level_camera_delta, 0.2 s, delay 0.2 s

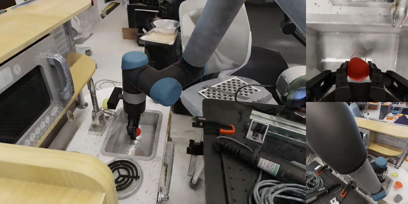R -68 561 570, -5 100 1, 14 0 99, 36. Camera 558, 0 60 80, 100 0 0

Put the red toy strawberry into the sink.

R500514500500500500464
